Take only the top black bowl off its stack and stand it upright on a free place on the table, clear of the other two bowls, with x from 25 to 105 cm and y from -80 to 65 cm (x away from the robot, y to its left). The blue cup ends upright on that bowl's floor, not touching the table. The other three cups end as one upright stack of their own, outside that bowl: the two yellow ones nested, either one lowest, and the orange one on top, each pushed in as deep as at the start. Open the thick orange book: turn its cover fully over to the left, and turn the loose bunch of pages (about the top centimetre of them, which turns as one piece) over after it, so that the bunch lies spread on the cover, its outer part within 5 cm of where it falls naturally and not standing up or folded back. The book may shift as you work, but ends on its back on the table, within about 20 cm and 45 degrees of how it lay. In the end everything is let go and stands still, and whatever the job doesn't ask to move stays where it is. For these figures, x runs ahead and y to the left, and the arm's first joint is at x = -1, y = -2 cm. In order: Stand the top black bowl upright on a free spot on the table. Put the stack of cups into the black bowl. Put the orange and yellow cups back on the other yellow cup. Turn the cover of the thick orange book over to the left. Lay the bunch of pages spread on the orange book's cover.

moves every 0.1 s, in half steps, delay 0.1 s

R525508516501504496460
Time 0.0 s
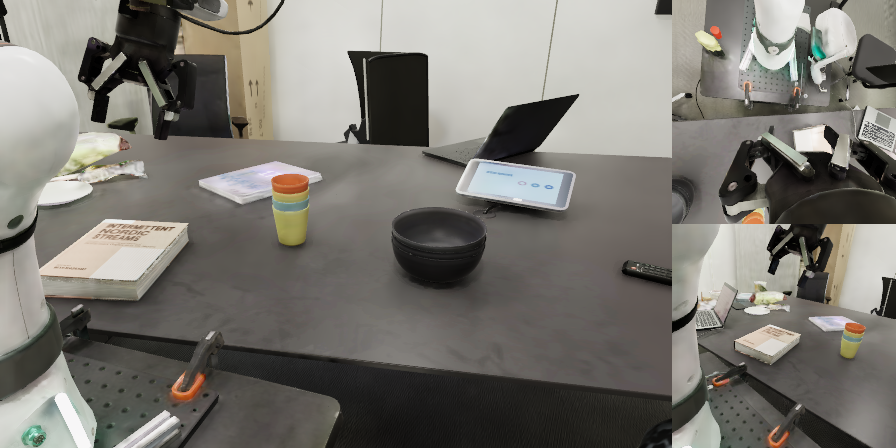C523 R430539412475594477405480524088e416438320

R550516534503506491460
R589528560504512485461
R621536579503516481471
R640540594503518479480
R649542600502520477489
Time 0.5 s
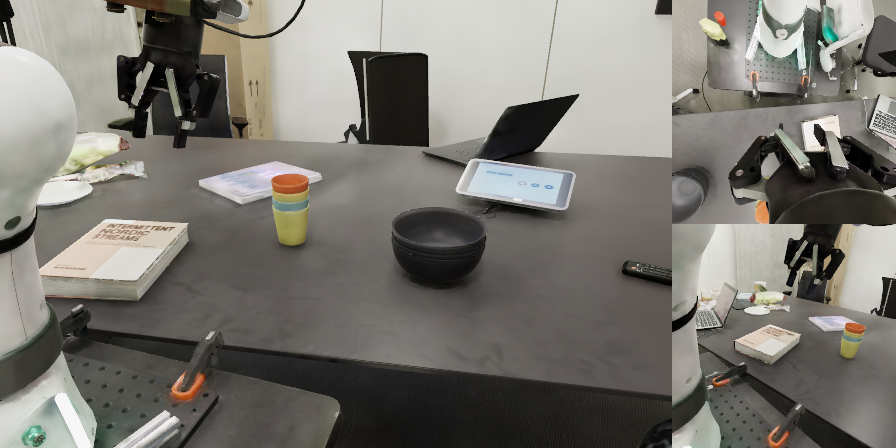C523 R443543421481597483405486529049e418436328

R650544604502520475500
R650544606500520476500
R650544606500520476500
R650544606502520475500
R652544608502522475500
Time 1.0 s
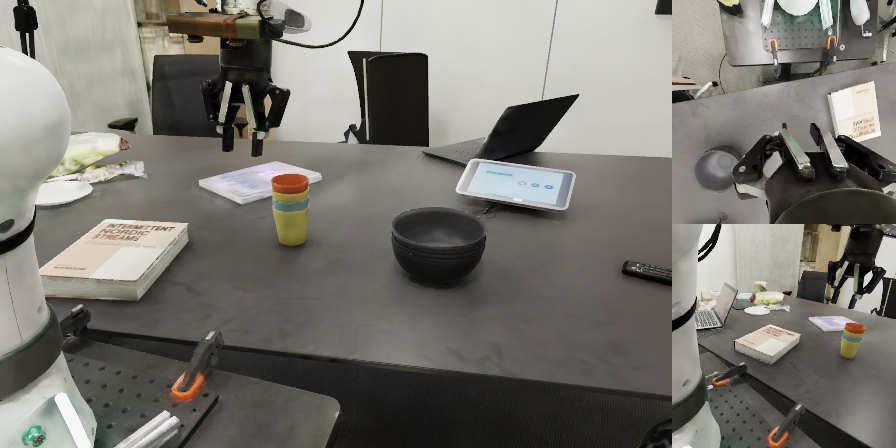C523 R466550436492599488408497539047e425434346

R654544606502522475500
R654544606504520475500
R654544608504520475500
R654546608504520475500
R654546608504520475500
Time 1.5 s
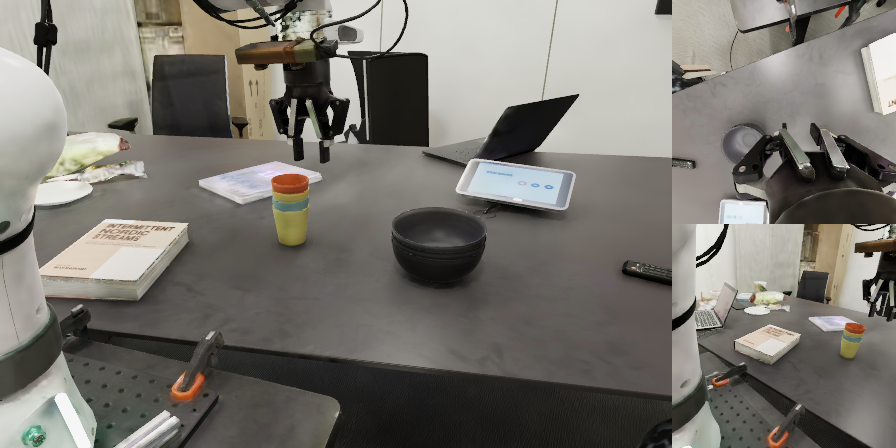C523 R494559455506600493415509551047e436440368

R655546610504520475500
R657548609504520475500
R646564597504518477500
R636582584503516479500
R605588559502512486500
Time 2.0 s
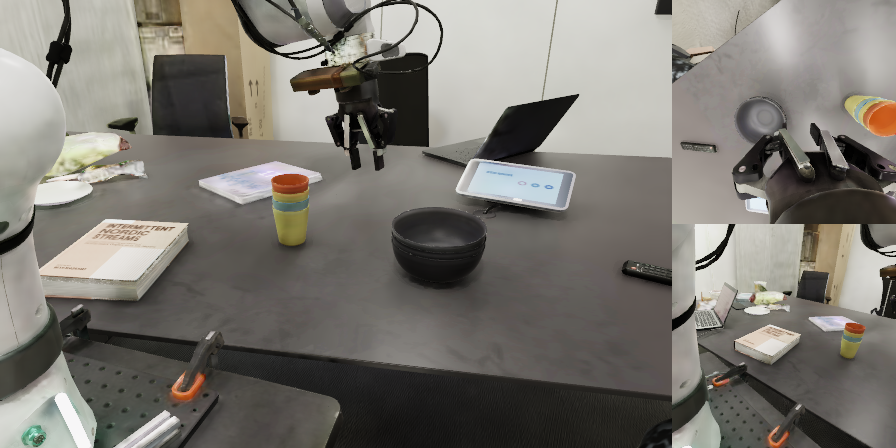C523 R517569471518598495422518561047e445450386

R578584539500508490500
R551554528501504492500
R536524520501502494500
R525500516501502494500
R520490513
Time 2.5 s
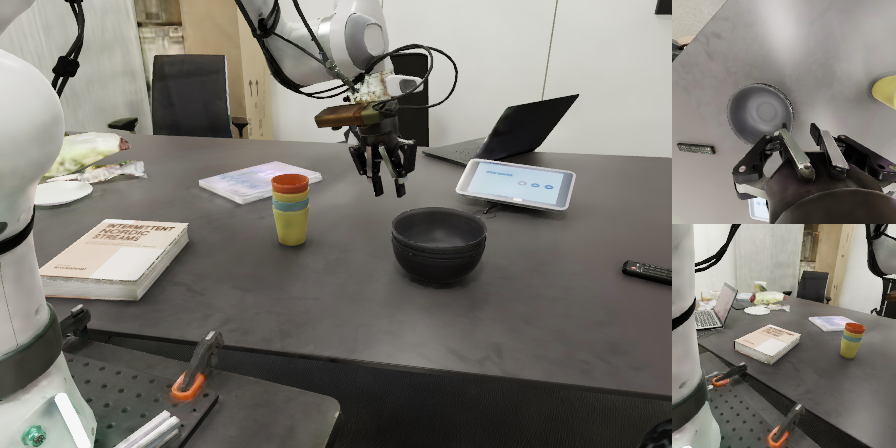C523 R525581475521598494424520562047e451459394

R520490509
R517492505
R515496504
R511500502
R506502501
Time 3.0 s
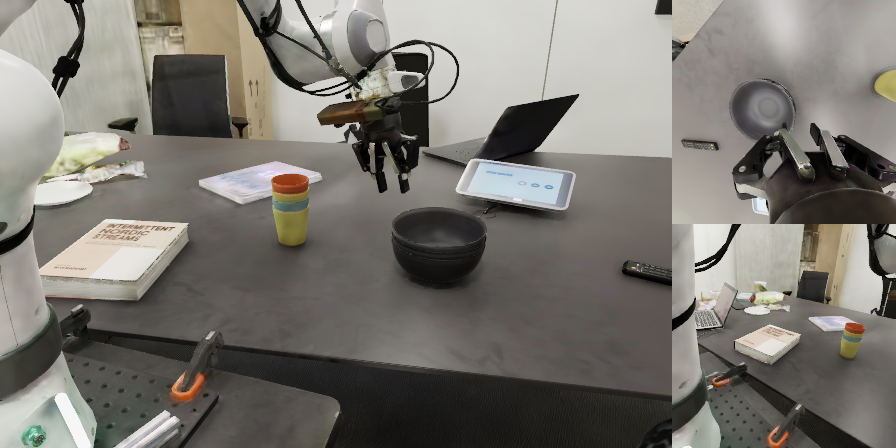C523 R527579476523597495425521563047e451459395

hold
hold
hold
hold
hold
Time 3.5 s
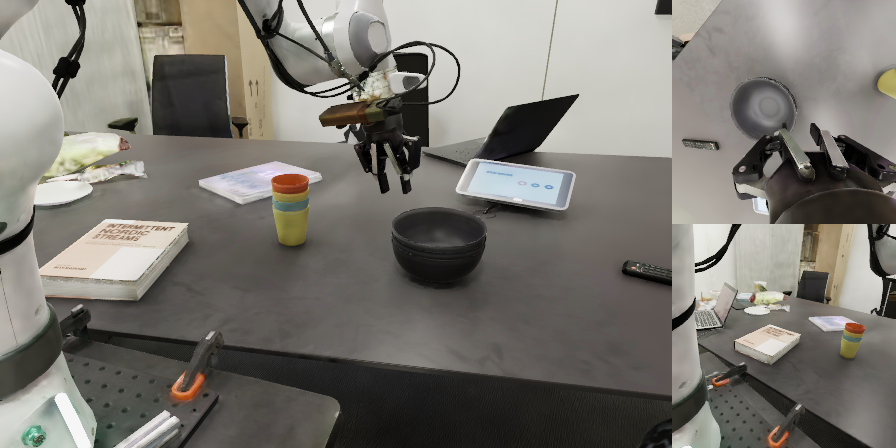C523 R527580476523597494426521563047e452461396

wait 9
R502516500
R508534499
R512552498
R518568501
R521570506
R524568510
R520548513
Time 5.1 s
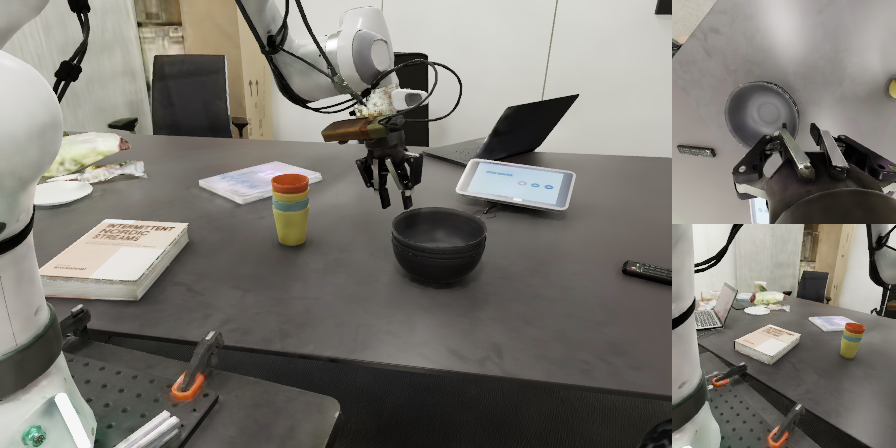C523 R529589474522597492426522563047e453464398

R515528514
R511512514
R509504515
R508502513
R506504511
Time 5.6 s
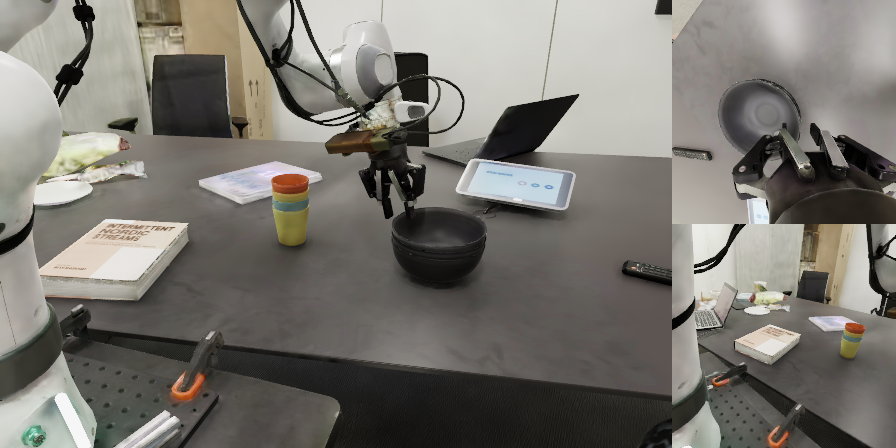C523 R530592475522597492426522563047e455466399

R506506509504500499460
R505506505502500500460
R503506504502500500460
R500504502502500500465
R500500500500500500474
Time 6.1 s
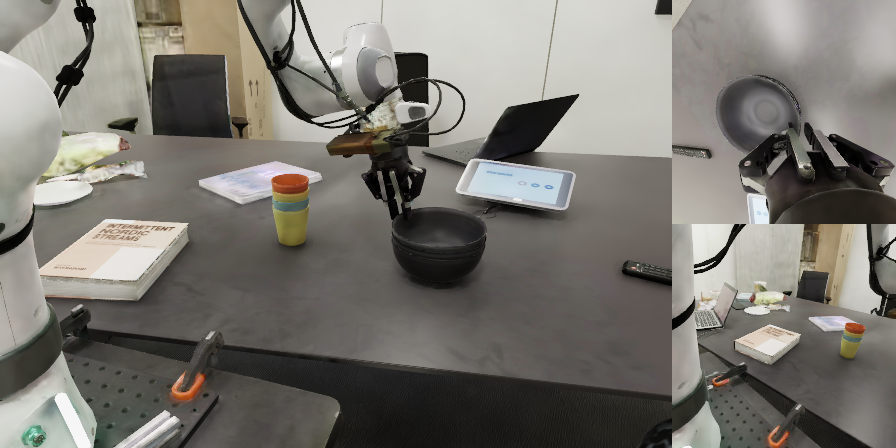C523 R531593476523597494425522563017e455467400

R498498500500500502484
R498498498500500502493
hold
hold
hold
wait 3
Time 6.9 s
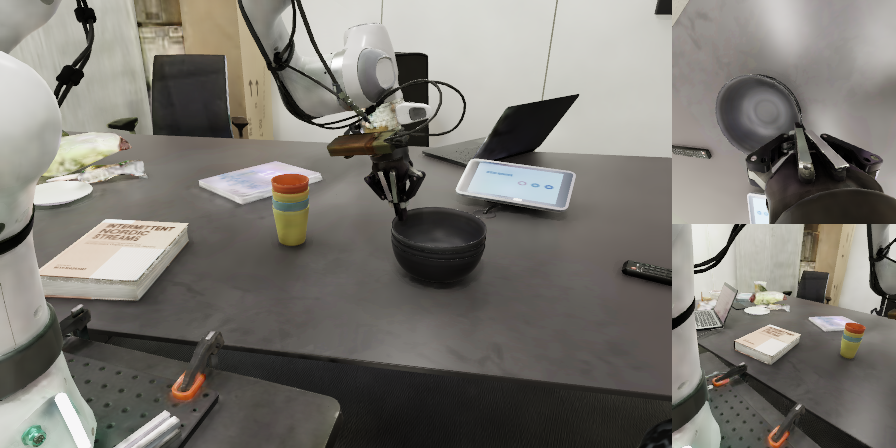C523 R531593476523597494426521564003e455467400

hold
R493484497
R493470493
R493472493
R492474491
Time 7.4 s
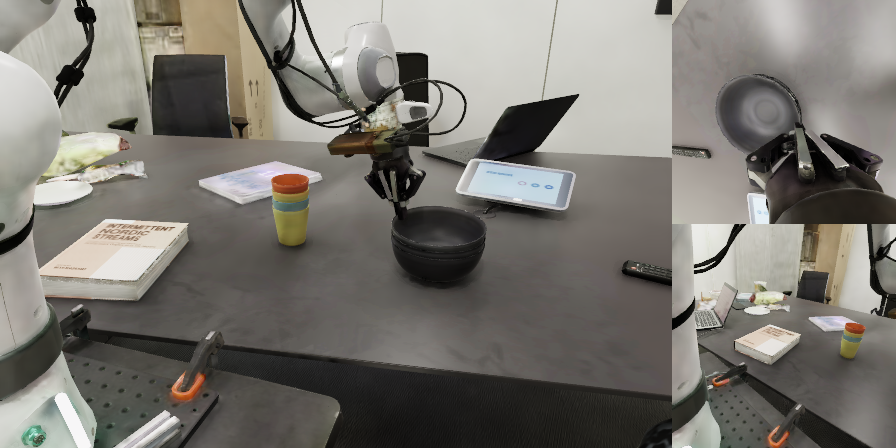C523 R531591476523597495426520564003e455467399

R492482489
R490486488
R490490488
R490490488
R490490488
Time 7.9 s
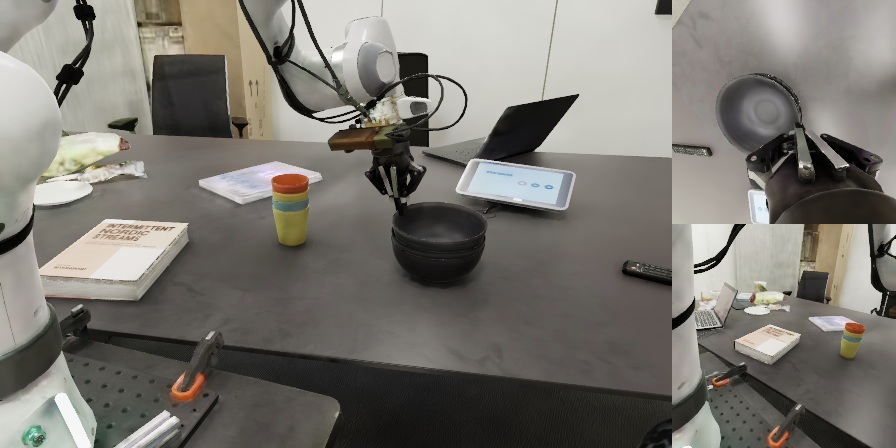C523 R531590476523597495425520563003e455466399

R492492489
R495494493
R497498494
hold
hold
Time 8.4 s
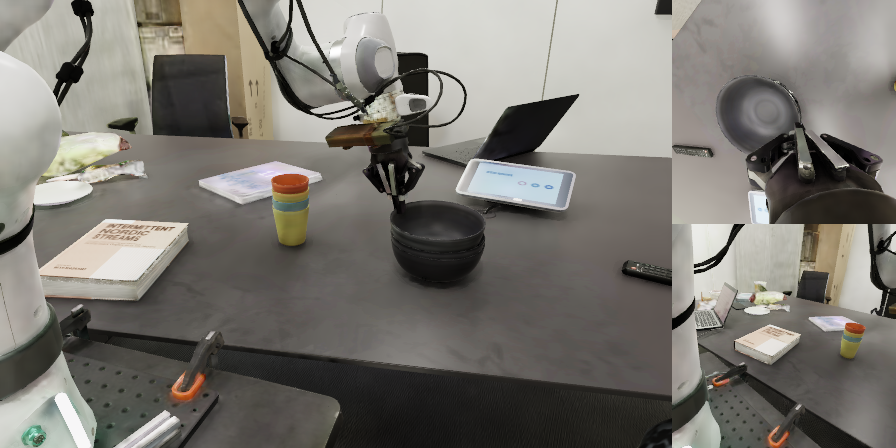C523 R530589475522597495425520563003e454464398

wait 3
R503502504
R503502504
R502502502
R504502501
R504502501
R504502501
R504502501
R504502501
R504502501
R504502501
R502470502
R502440500
R475408494
R445382487
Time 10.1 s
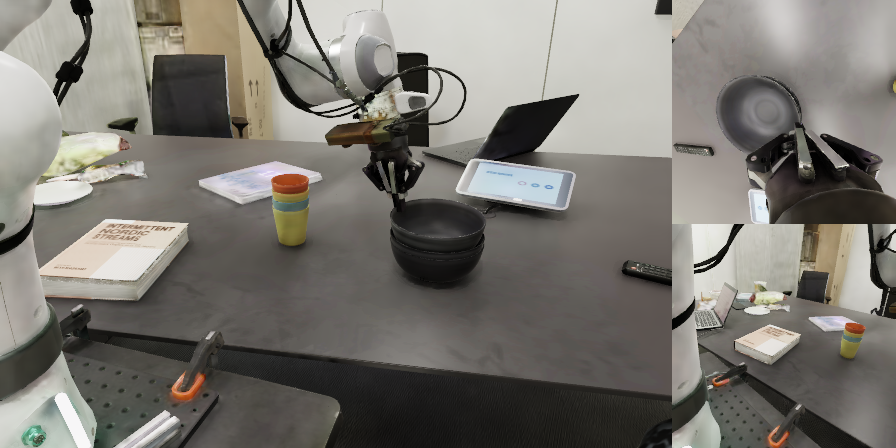C523 R530585475523597495425521563003e452462396

R394404475
R352438462
R326474453
R316492446
R320498446
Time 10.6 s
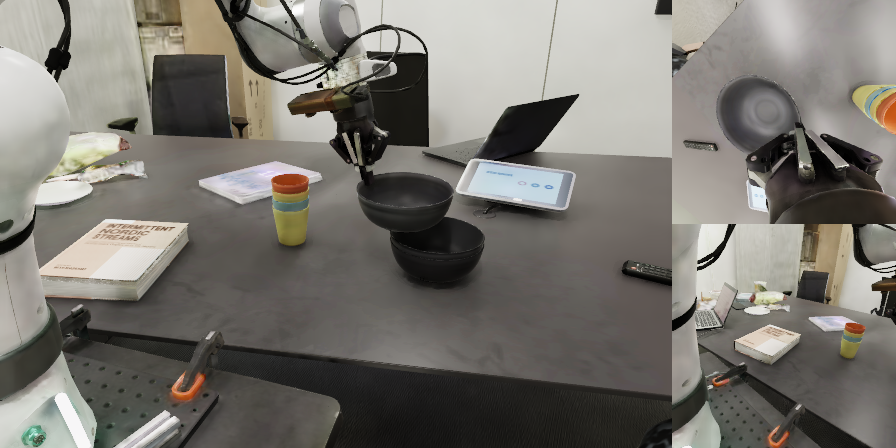C523 R507575473523597493425522562003e443451389

R325496449
R344518456
R364540462
R412576474
R453604486
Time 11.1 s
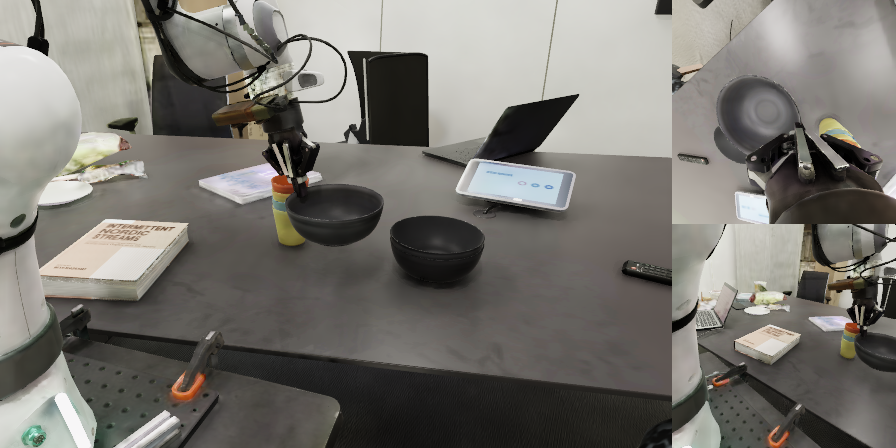C523 R481579467523597493425522562003e435446384

R483602495
R498594502
R503576506
R503560506
R504536510
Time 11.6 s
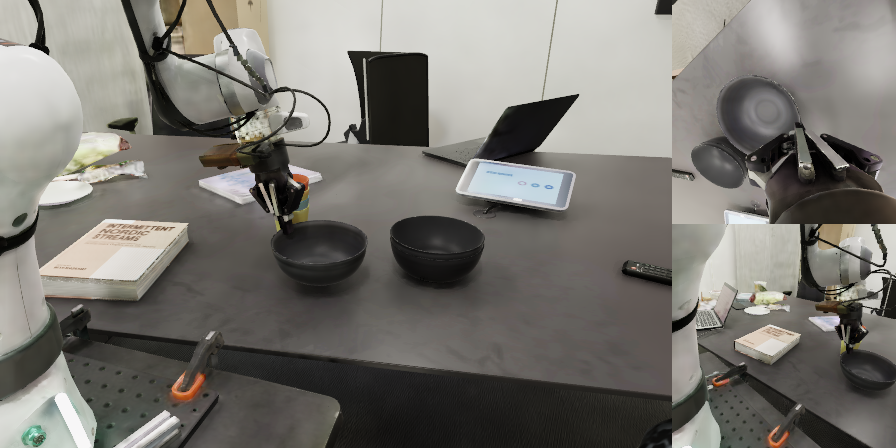C523 R476597464522597493425521562003e435450391

R504516511
R506504513
R506498513
R506500513
R504500513
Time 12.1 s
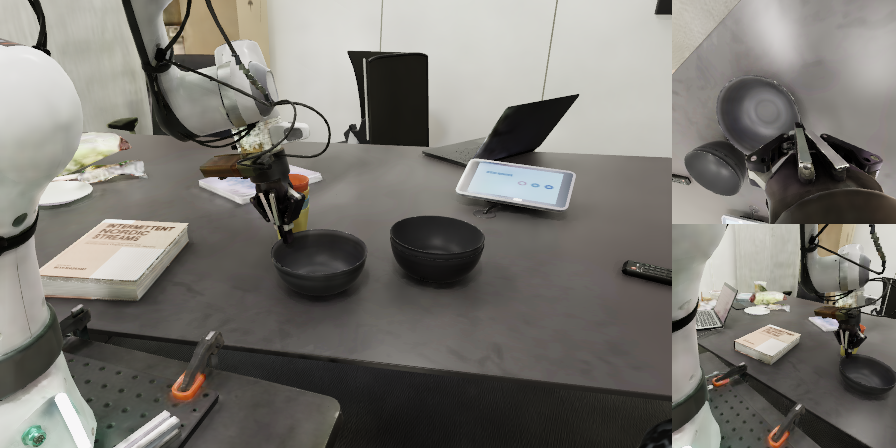C523 R476599464522597493425521562003e436452393

R504500511502502498532
R503502508502502498532
R501502504500500500529
R500504502500500500521
R498504500500500500512
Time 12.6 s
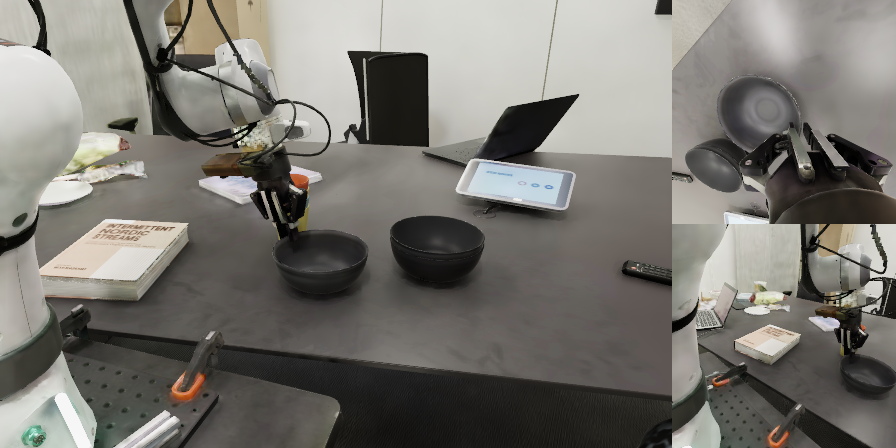C523 R477599466523597494426521563027e436452393

hold
hold
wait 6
R492470499
R486440500
R484394511
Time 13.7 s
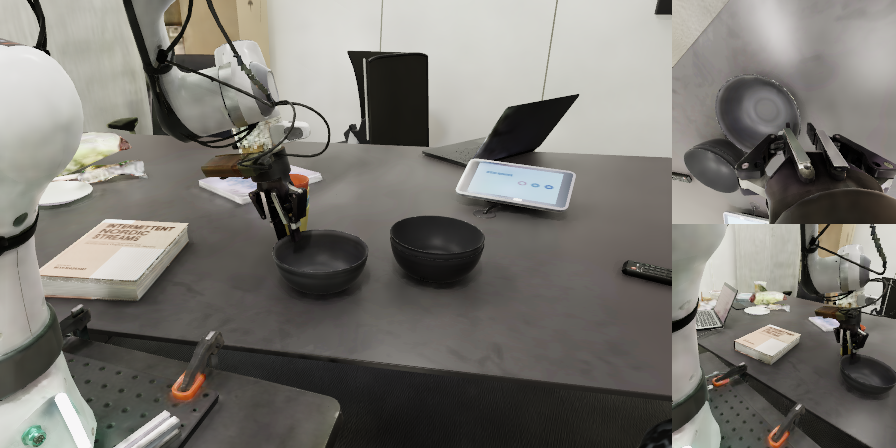C523 R477598467523597495425521563035e435451392

R483356517
R497344541497496509500
R509348563498490514500
R522388581501478530500
R532430594503466542500
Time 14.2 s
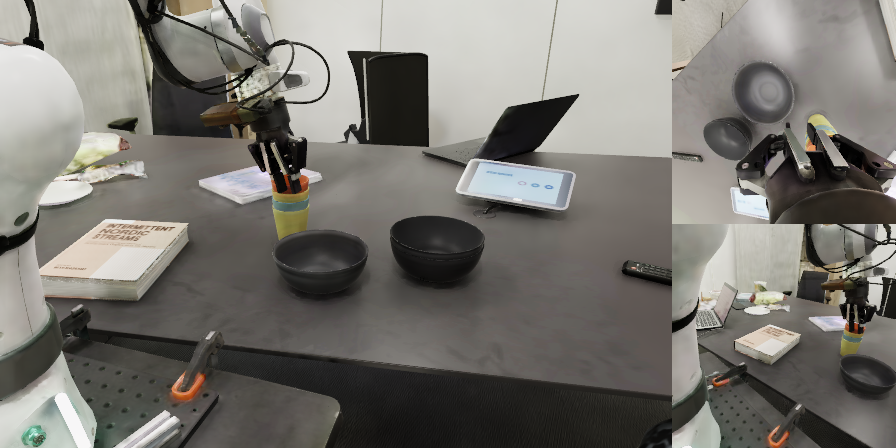C523 R477576476522597498424519562035e434446385

R535466587504464546500
R534490581503464544500
R518504560501474532500
R503510540500482522500
R492506522498488514500
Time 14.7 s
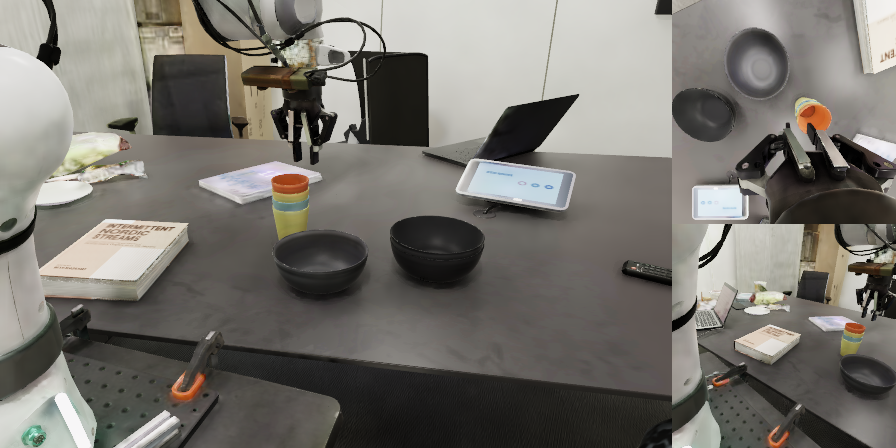C523 R484568489502600503413500549035e440450389

R486500511498492511500
R487496504498494511500
R488494502498494511500
R494494501499496508500
hold
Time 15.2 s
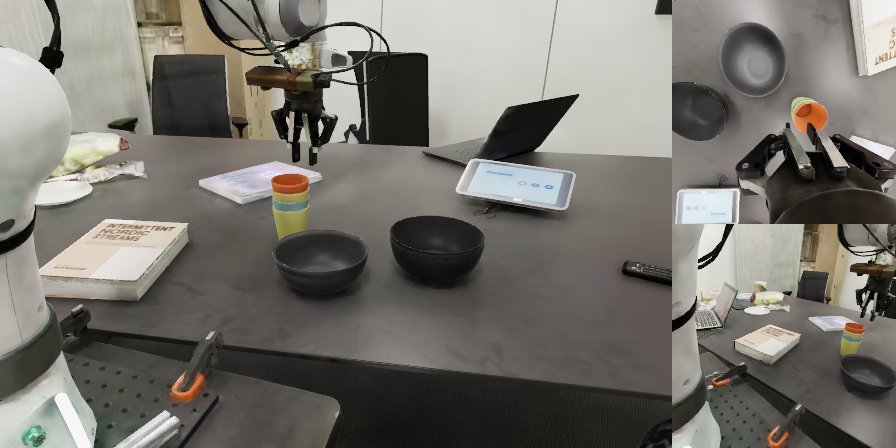C523 R483569491498600502411497546035e441452391

hold
hold
R498502500
hold
hold
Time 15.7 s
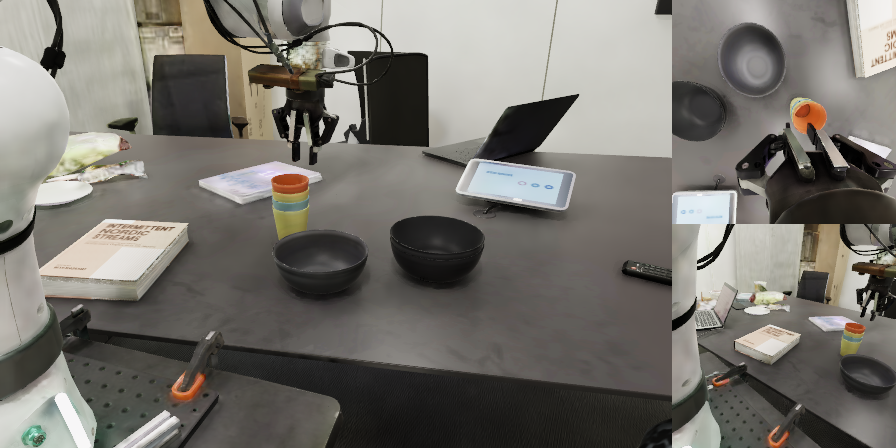C523 R483569491496600502411496545035e442453391

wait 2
R500522500
R500546500
R500568502
R503584506
R503590508
R503590508
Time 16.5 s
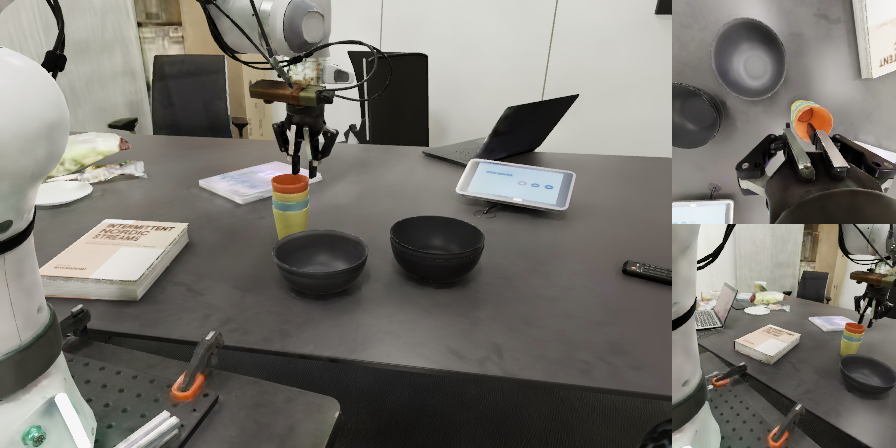C523 R483579491496600500411496545035e444456395

R503582508
R503574508
R503548508
R503524508
R503506508
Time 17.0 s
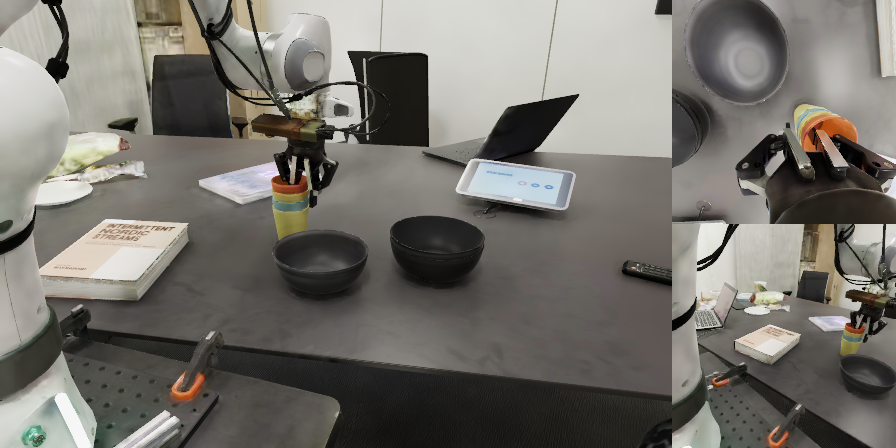C523 R483592491496600500411496546035e446461400

R504498510
R503496508
R503498506
R503500504504500497466
R500500500502500500466
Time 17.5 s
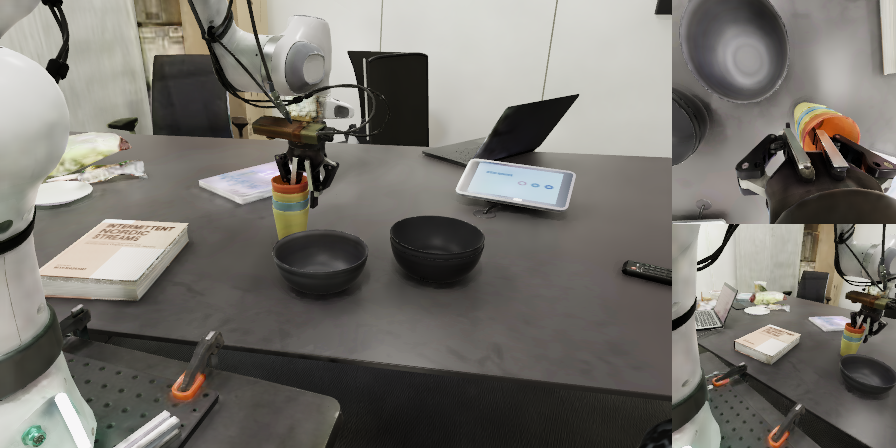C523 R483591492496600502411496546033e446462400

R500502498502500500468
R499502496500500500478
R499502494500500500487
R499502494500500500491
R499502494500500500491
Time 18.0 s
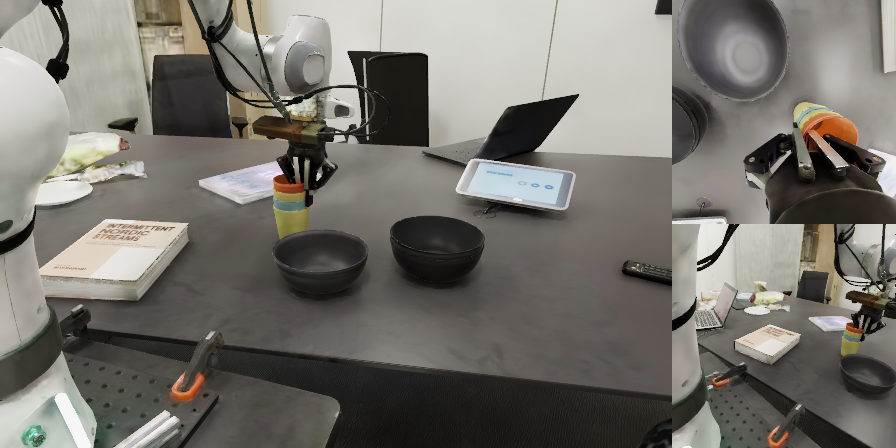C523 R483591492496600503411496546010e446462400

R499502494500500500491
R499502494
R499502494
R499502494
R499502494
R496476487
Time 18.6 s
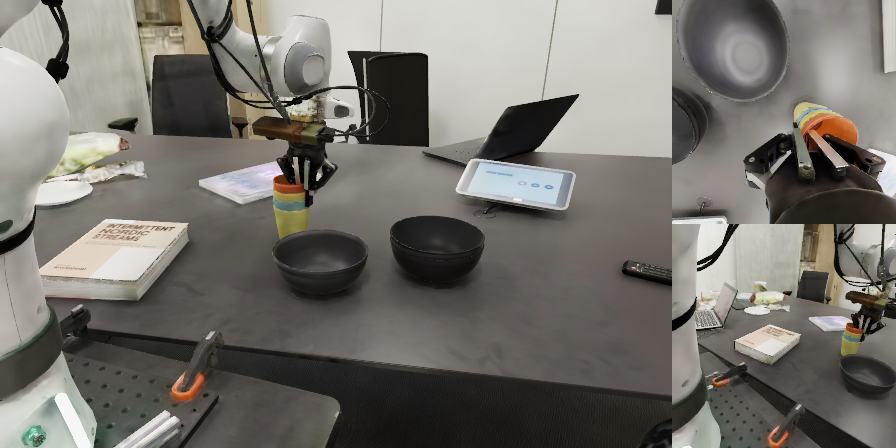C523 R483592492496600503411495546009e445461399

R492450479
R493412483
R496376490
R508356474
R519354454
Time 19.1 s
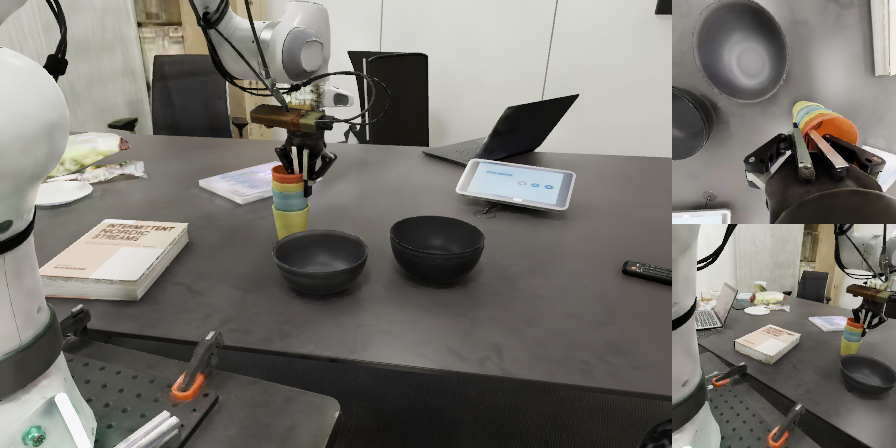C523 R483581491497600503411495546009e444456394

R535394407
R548438368
R556472340
R556488330
R552496343
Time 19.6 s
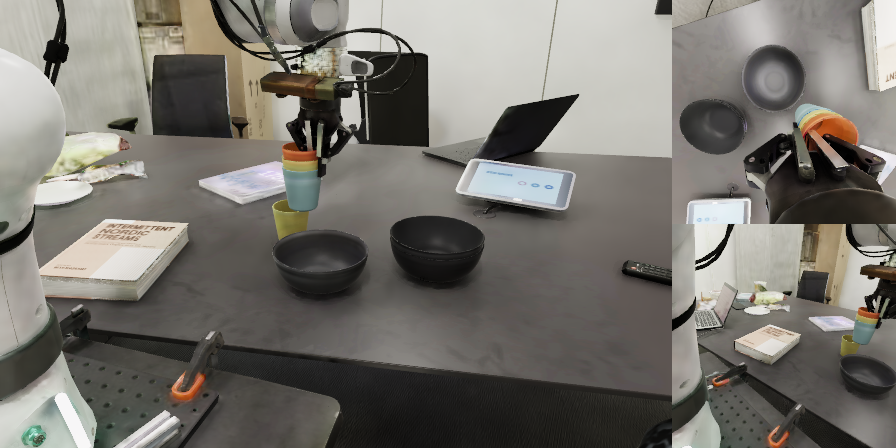C523 R492571472496600501411496546009e442447382

R546498356
R530512402
R517524442
R505516481
R500504502
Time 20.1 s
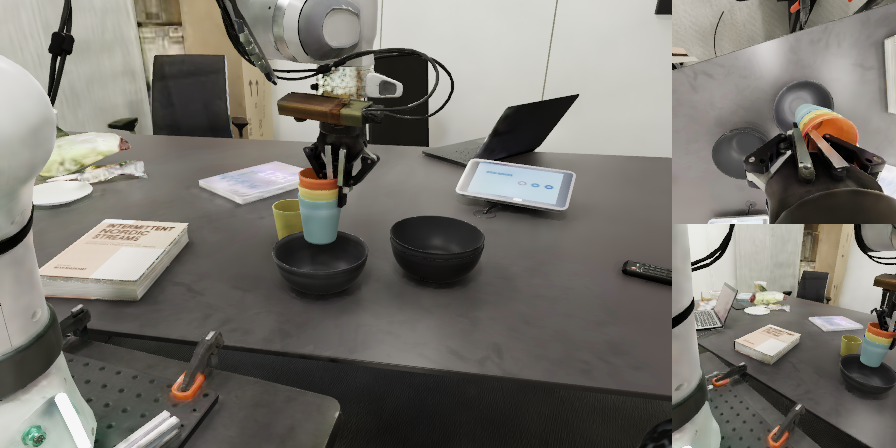C523 R499577448495600501411495546009e442442372

R504492513
R507486517
R507484517
R507484517
R505486515
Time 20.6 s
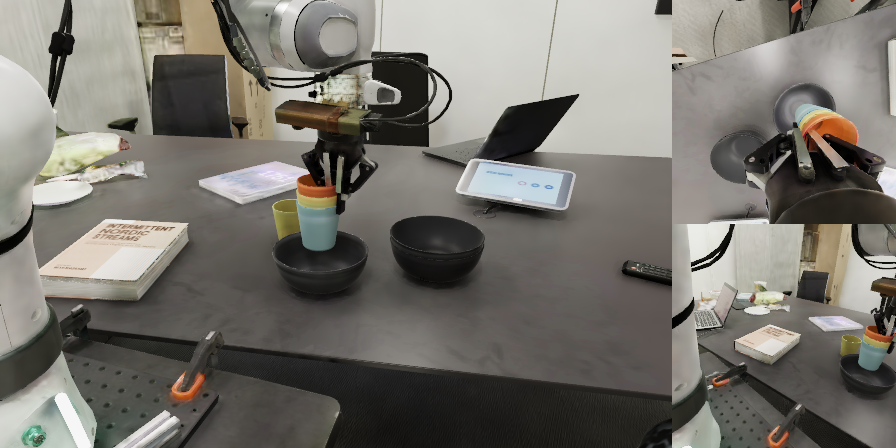C523 R499577447496600502411496546009e442442372

R504486513
R504490510
R503494506
hold
hold
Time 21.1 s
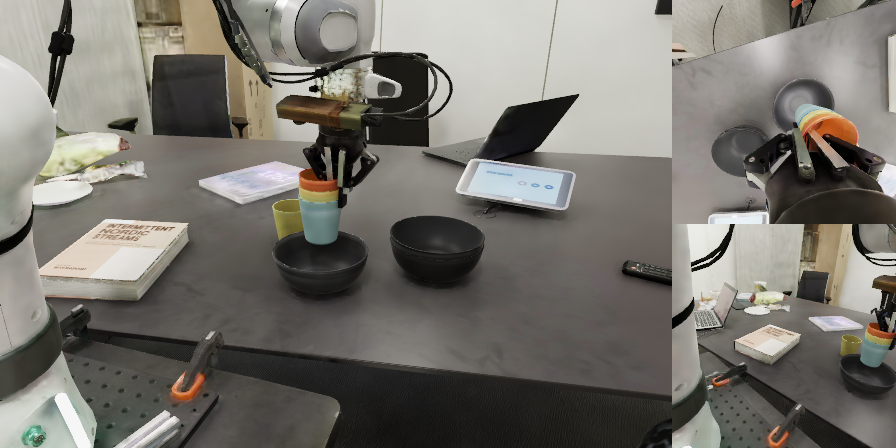C523 R500575450497600503411496545009e442442372

R497502496
R497502496
R497502496
hold
hold
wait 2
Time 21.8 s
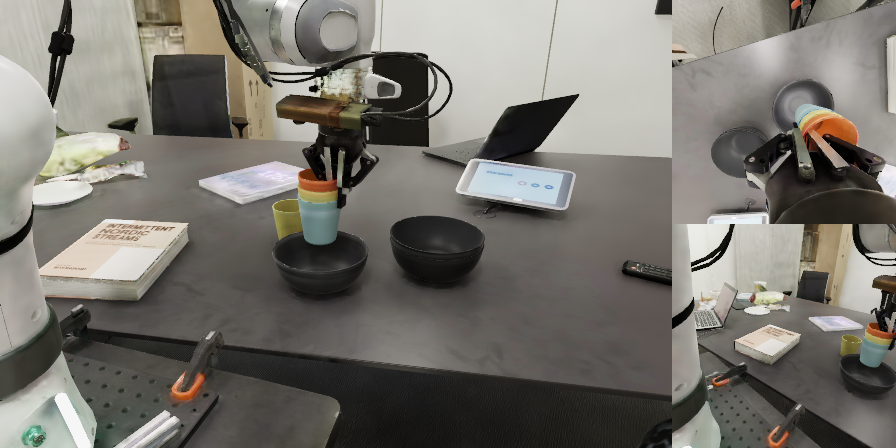C523 R500575449496600503411495545009e442442373

hold
R505524503
R507548503
R509574507
R514592510
R514590510
R514582510
R512568508
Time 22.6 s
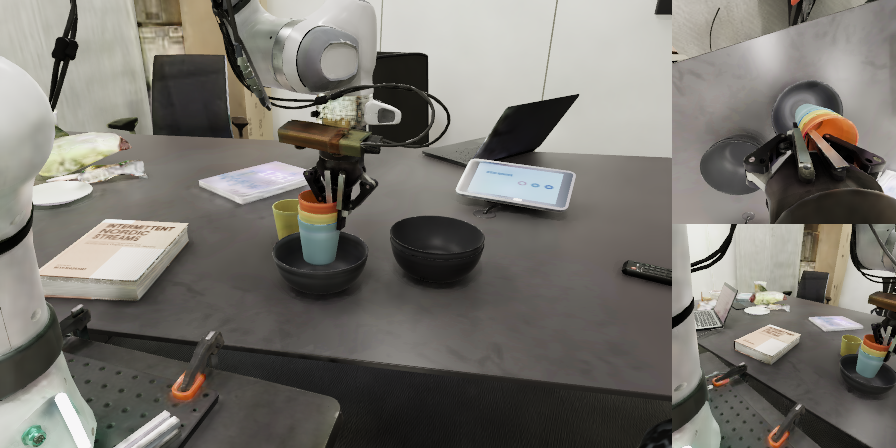C523 R499588448495600501412495546009e446446378

R510558509
R510538509
R510524509
R510512509
R510508509503498495491
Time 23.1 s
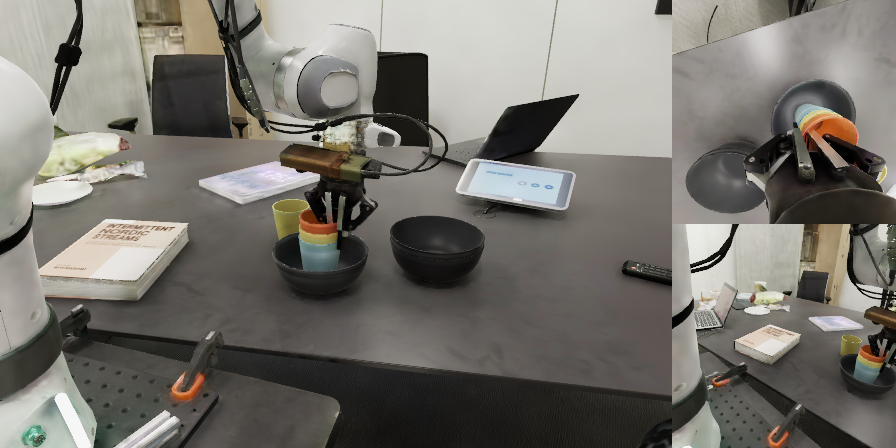C523 R500594448495600501412495546009e449449382

R507506507503498495520
R505508505502498498520
R502508502502498498519
R502506500500498498510
R500504500
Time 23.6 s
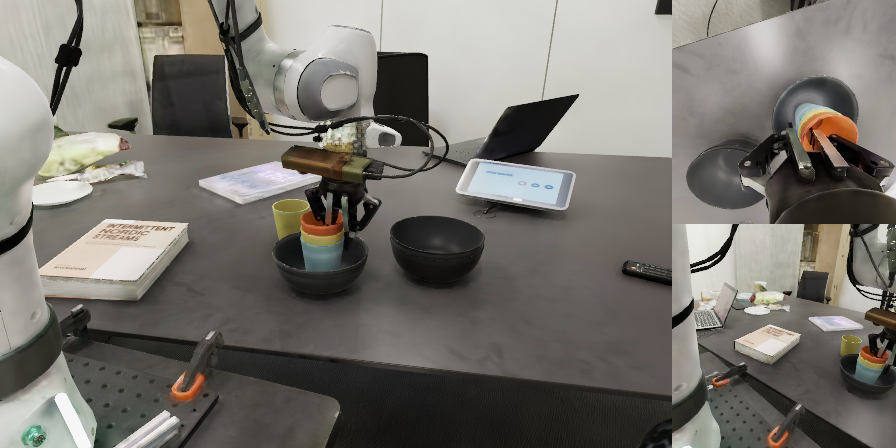C523 R501595450496600503411496545029e449449383

hold
hold
hold
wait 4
R499490494503500506500
R496478490506500511500
